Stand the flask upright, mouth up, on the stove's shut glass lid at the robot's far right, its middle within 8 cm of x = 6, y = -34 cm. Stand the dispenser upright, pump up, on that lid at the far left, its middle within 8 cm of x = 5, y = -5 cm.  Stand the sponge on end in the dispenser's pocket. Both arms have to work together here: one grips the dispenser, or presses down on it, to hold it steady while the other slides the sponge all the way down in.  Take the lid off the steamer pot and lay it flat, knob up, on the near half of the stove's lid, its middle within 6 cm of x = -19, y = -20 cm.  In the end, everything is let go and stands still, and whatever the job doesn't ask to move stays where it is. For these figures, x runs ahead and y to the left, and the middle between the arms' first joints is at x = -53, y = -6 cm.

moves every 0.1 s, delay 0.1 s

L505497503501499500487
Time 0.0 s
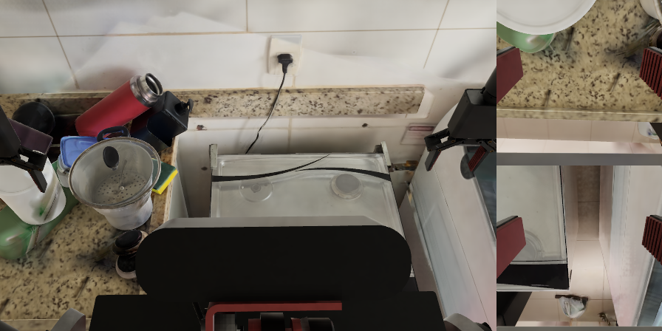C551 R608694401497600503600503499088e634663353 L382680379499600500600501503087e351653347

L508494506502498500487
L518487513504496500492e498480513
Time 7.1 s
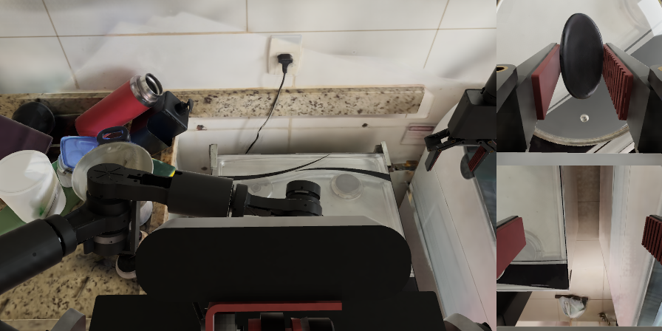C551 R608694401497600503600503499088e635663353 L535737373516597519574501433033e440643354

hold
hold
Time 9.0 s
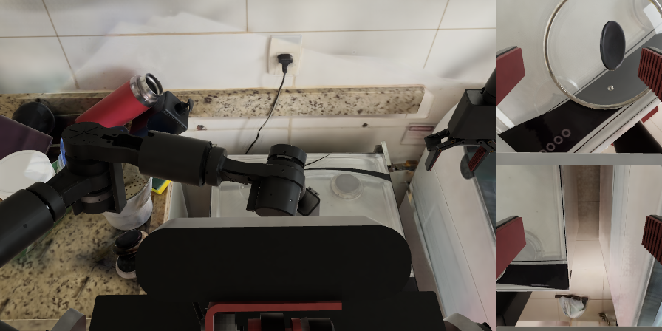C551 R608694401497600503600503499088e635663353 L524714379514596523572506430085e431630366

L462469536505503503500
L462469536505503503500
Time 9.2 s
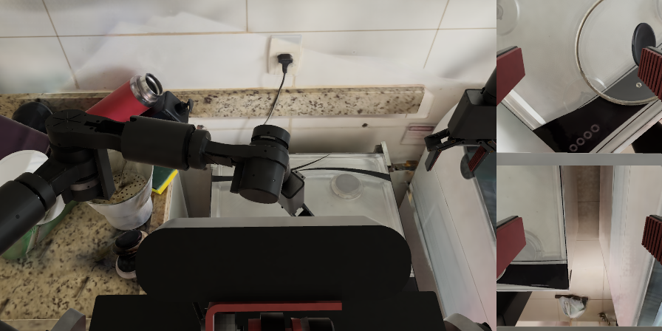C551 R608694401497600503600503499088e635663353 L516707386512596526569511429085e425627369

L462469536505503503500
L462469536505503503500
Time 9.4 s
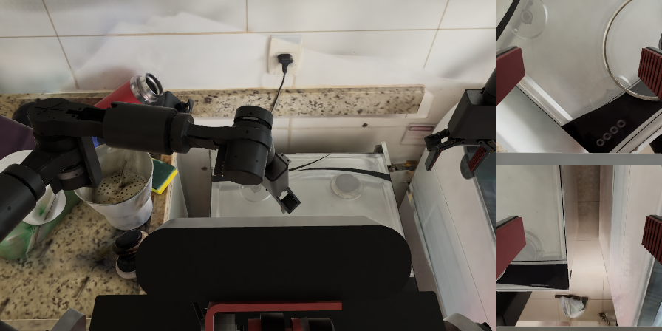C551 R608694401497600503600503499088e635663353 L508701393511595529567515427085e419623372

L462470536505502503500
L460472537505502503500
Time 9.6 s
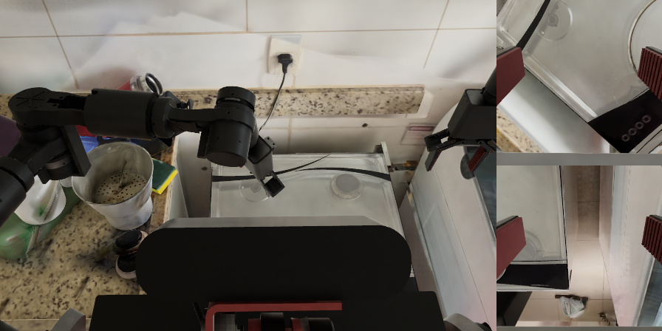C551 R608694401497600503600503499088e635663353 L500695400509594532564519426085e413620374

L460474537505503504500
L459476538505503504500e469494504
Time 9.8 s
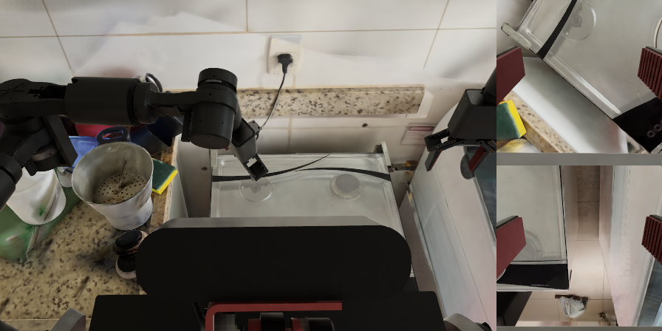C551 R608694401497600503600503499088e635663353 L492689408507593535562524425085e406617376

L459478538505503503500e468497502
L459481538504503502500
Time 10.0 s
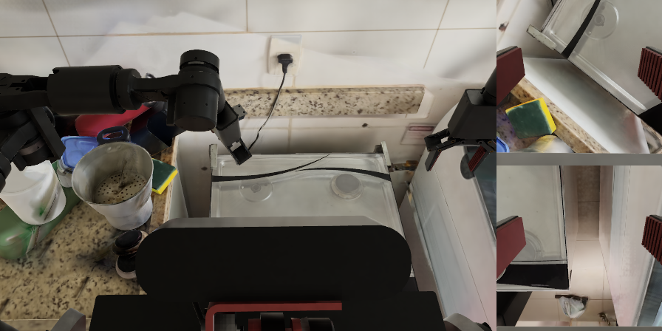C551 R608694401497600503600503499088e635663353 L484684415506592538558528424085e400615377

L457484539504502503500
L456487540505502503500
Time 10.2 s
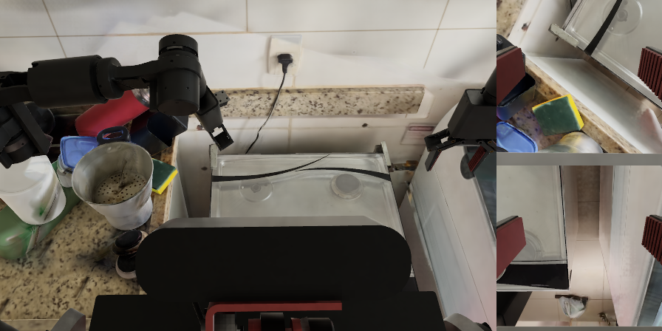C551 R608694401497600503600503499088e635663353 L474681423504591541555532423085e393614377

L456490540505503503500
L455494540505502503500
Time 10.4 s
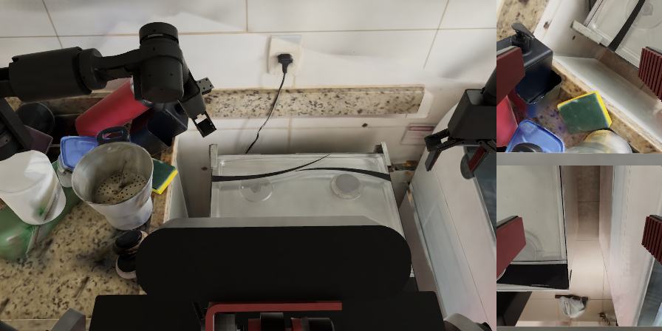C551 R608694401497600503600503499088e635663353 L466678431503590544552536423085e386613376

L455496540505502503500
L455498539504502503500
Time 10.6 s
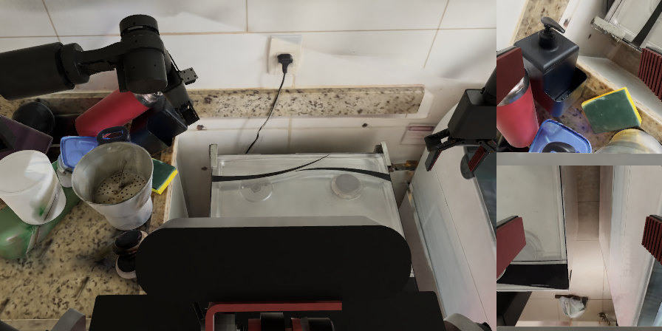C551 R608694401497600503600503499088e635663353 L457677439503588547549540423085e379613375

L455498539504502503500
L461498535504502502500e478505492
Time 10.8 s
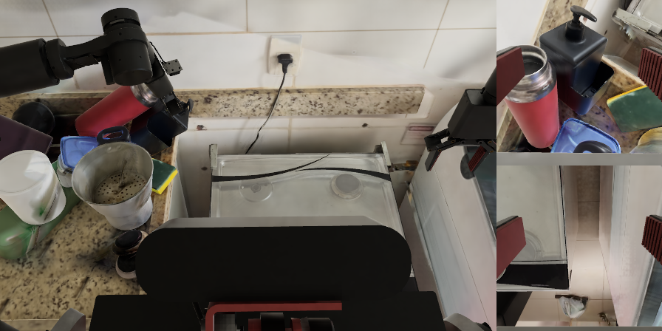C551 R608694401497600503600503499088e635663353 L448676448502587550546544423085e373613373

L466499530503501502500e482506493
L476501520502501502500
